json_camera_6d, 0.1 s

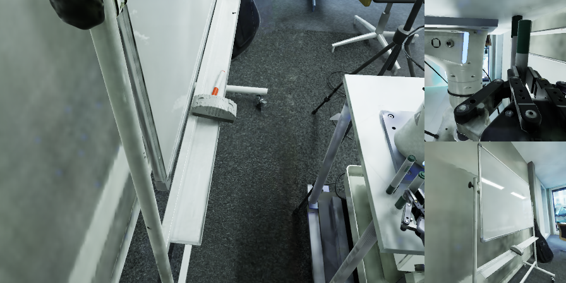R 447 117 819, -7 -64 77, -100 6 -4, 18. Camera 846, 0 -65 -76
{"arm": {"position": [0.447, 0.117, 0.819], "rotation": [0.025, 0.766, 0.642, -0.997, 0.065, -0.038], "gripper": 0.018}}

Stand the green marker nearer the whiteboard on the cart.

{"arm": {"position": [0.444, 0.117, 0.819], "rotation": [0.024, 0.767, 0.642, -0.996, 0.071, -0.047], "gripper": 0.000}}
